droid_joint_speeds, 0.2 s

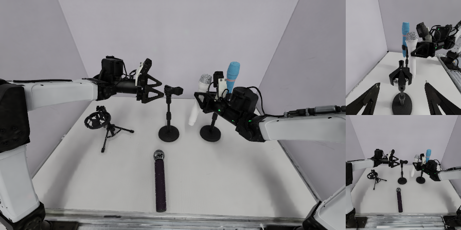R joints 35 96 55 39 0 14, 419 -102 266, 81 58 -4, -56 80 24, 34. L joints -23 111 87 7 55 13, 429 63 282, 18 -97 -18, -98 -18 0, 88. Camera -90 6 592, 76 0 -65, 2 -100 1

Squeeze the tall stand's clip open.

[-0.07, 0.20, 0.32, -0.12, -0.10, -0.12, 1.00, -0.06, 0.08, 0.07, 0.03, -0.06, -0.03, 0.08]
